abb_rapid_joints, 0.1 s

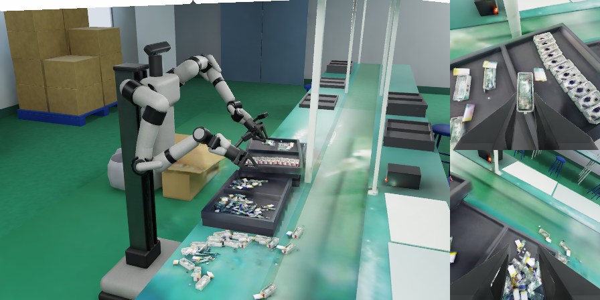R joints 18 17 -14 -149 -30 61 -31, 485 -116 224, 82 26 -51, 43 -86 26, 41. L joints -35 92 -67 -118 71 -7 8, 409 331 186, 77 -16 -62, -21 -98 -1, 23. Camera 920 -1652 875, -32 88 -34, 94 35 0
T_ROB_R: MoveAbsJ [17.7,17.0,-13.8,-148.8,-29.9,60.7,-31.3], vmax, fine, tool0;
T_ROB_R: g_MoveTo 40.9;
T_ROB_L: MoveAbsJ [-34.8,92.0,-67.2,-117.7,71.0,-6.7,8.1], vmax, fine, tool0;
T_ROB_L: g_MoveTo 23.2;

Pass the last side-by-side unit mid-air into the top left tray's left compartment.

T_ROB_R: g_MoveTo 42.1;
T_ROB_L: MoveAbsJ [-32.7,94.9,-68.1,-114.2,74.9,-9.8,7.0], vmax, fine, tool0;
T_ROB_L: g_MoveTo 12.8;
